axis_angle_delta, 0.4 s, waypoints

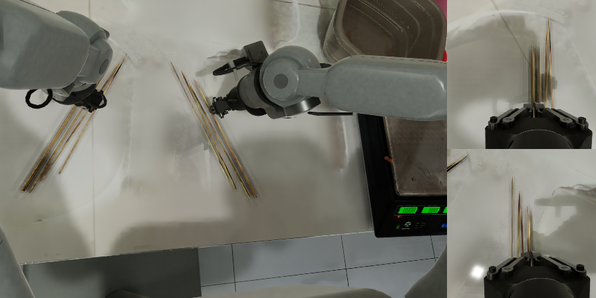R 449 -125 17, 16 8 -98, 41 -91 -1, 5. L 452 157 19, 15 -8 -99, -48 -88 0, 5. Camera 140 203 841, 24 -38 -89, -9 -93 37

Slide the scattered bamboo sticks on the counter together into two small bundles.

right position: 0.1 0.2 -0.2; rotation: -0.53 -0.11 0.84 0.4; gripper: 2.0
left position: 0.2 -0.1 -0.1; rotation: -0.91 -0.23 0.34 0.2; gripper: 2.0
